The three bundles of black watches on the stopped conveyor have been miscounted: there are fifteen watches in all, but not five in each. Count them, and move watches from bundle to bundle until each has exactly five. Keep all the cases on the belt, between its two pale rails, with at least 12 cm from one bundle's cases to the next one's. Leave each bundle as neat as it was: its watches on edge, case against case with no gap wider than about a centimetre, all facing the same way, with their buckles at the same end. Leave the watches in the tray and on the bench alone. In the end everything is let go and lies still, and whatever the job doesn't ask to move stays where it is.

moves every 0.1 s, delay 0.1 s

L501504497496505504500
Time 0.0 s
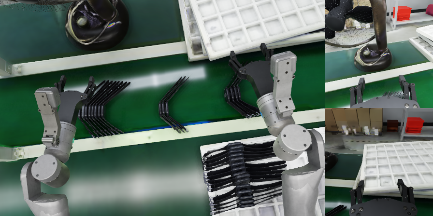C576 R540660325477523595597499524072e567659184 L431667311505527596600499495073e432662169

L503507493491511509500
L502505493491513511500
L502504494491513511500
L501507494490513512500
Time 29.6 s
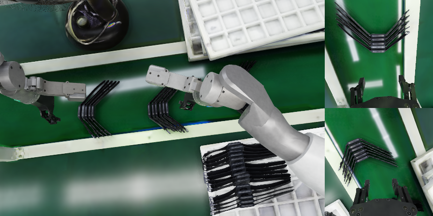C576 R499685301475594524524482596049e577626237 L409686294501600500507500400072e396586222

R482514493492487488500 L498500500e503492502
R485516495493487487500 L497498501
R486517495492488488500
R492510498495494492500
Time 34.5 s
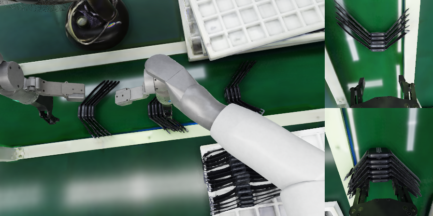C576 R488706297499600501491499600049e543612247 L409686294500600500507500400072e397585222

R500503498
R500503499
R500503499
R500503499
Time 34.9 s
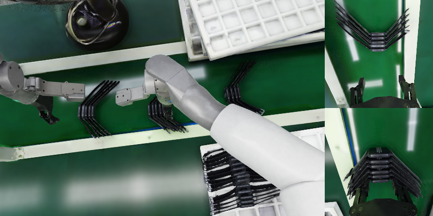C576 R488707297499600500491500600049e543612247 L409686294500600500507500400072e397585222

R500503499e498497501
R500500500
R500500500500500500500
hold
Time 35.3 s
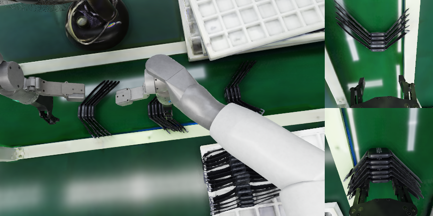C576 R488707297499600500491500600049e543611247 L409686294500600500507500400072e397585222

hold
R500501500500500500488
R500502500500500500488
R500502500500500500492
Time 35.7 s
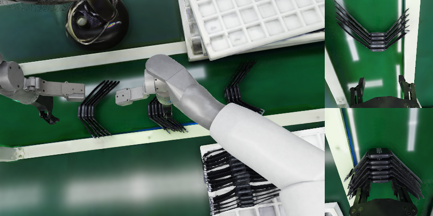C576 R488707297499600500492500600042e543611247 L409686294500600500507500400072e397585222

R500502500500500500495
R500502500500500500495
R500502500500500500495
R504497500500500500505
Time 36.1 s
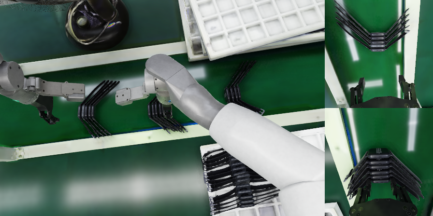C576 R488707297499600500492500600042e544610247 L409686294500600500507500400072e397585222

R508491501
R519487505
R527486508500499500500
R533491510
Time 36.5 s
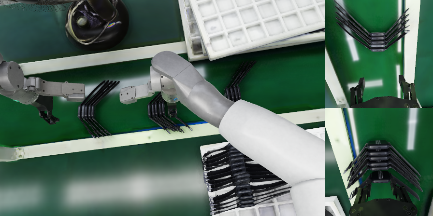C576 R495703298499600500491500600042e550609248 L409686294500600500507500400072e397585222

R535495510500498500500
R531497508
R531498508
R531499508500499500500
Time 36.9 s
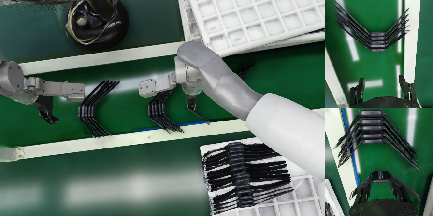C576 R507702302499600500489500599042e559606249 L409686294500600500507500400072e397585222

R531500508e516491501
R519500504e508491501
R516500504501499499500
R515501502
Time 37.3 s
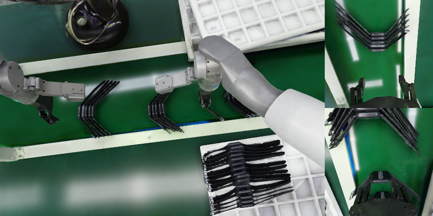C576 R516702304499600500489500599042e565604249 L409686294500600500507500400072e397585222

R516501503500499499500
R513500503
R510500502
R510500502
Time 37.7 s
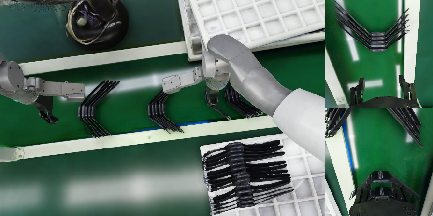C576 R521703305499600500488500599042e567603249 L409686294500600500507500400072e397585222

R508500501
R508500501
R508500501
R507500501
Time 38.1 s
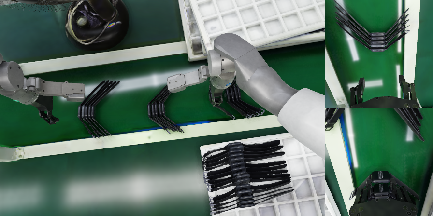C576 R524703306499600500488500599042e569603249 L409686294500600500507500400072e397585222

R504500500
Re498495501
Re498495502
hold
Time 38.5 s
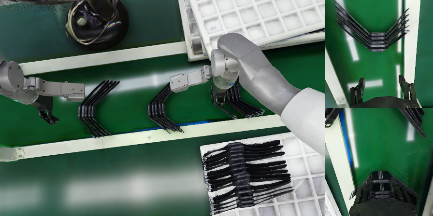C576 R526703306500600500488500599042e569603249 L409686294500600500507500400072e397585222

hold
R498499500
R498500499
hold
hold
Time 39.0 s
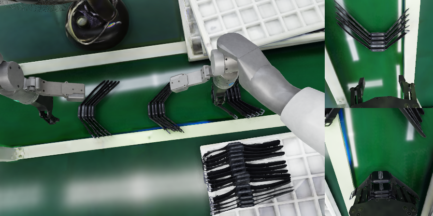C576 R525703306500600500488500599042e569602249 L409686294500600500507500400072e397585222

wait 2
R504503501500499500500
R507505501
R511507501
R512507501
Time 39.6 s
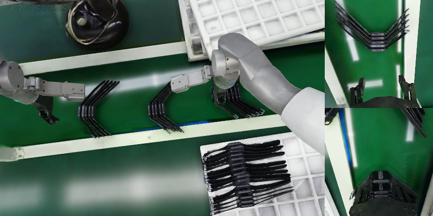C576 R526704306499600500486500599042e570602249 L409686294500600500507500400072e397585222

R513506501500500500500
R512505501
R509504501
R508503501
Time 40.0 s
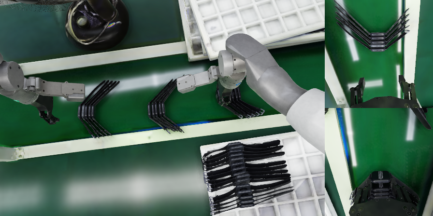C576 R530706307499600500486500599042e571603248 L409686294500600500507500400072e397585222

R509503501
R509503500
R508503500
R508503500
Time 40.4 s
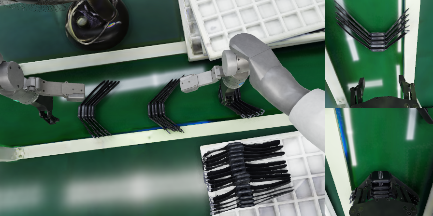C576 R532706307499600500486500599042e572603248 L409686294500600500507500400072e397585222

R506502500e499497501
R504502500e498497501
R504501501
R502500501
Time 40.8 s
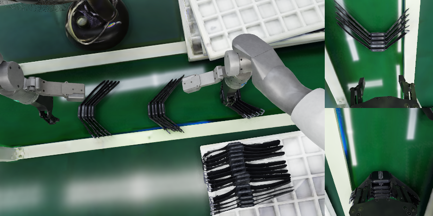C576 R533707307499600500486500599042e572602248 L409686294500600500507500400072e397585222

R502500501
R502501501
hold
hold
R501500499499499499514
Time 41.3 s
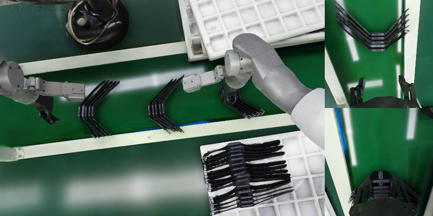C576 R533707307499600500486500599042e572602248 L409686294500600500507500400072e397585222

R501500499499499499507
hold
hold
hold
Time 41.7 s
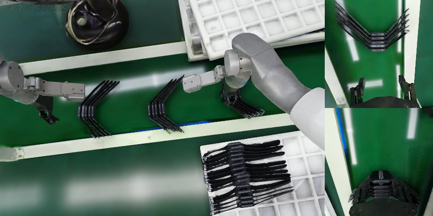C576 R534707307500600500486500599050e572602248 L409686294500600500507500400072e397585222

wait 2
R500491497
R501481495
R503470489
R505464482
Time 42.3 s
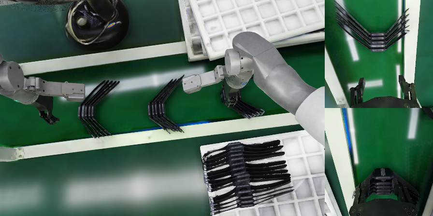C576 R534702305500600499485501599050e575599248 L409686294500600500507500400072e397585222

R506462474501500501523
R507462470501500501523
R507464467501500501514
R507465466
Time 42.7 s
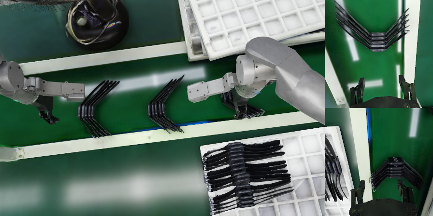C576 R537686292500600500486500599071e589589243 L409686294500600500507500400072e397585222

R504479480
R501492495
hold
hold
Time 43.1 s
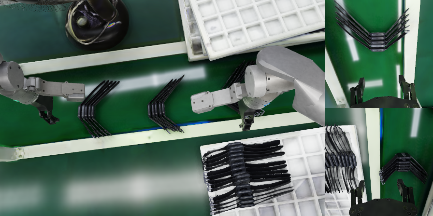C576 R538681287499600500486500599071e595585240 L409686294500600500507500400072e397585222

hold
hold
hold
hold
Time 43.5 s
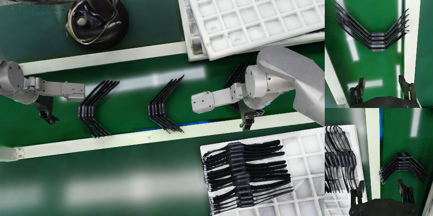C576 R538681287499600500486500599071e595585240 L409686294500600500507500400072e397585222

hold
hold
hold
hold
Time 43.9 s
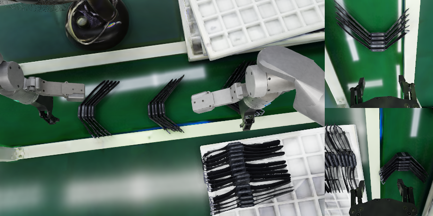C576 R538680287499600500486500599071e595585240 L409686294500600500507500400072e397585222

hold
hold
hold
hold
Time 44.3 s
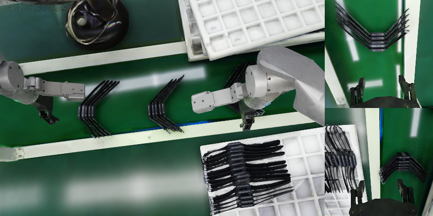C576 R538680287499600500486500599071e595585240 L409686294500600500507500400072e397585222

done
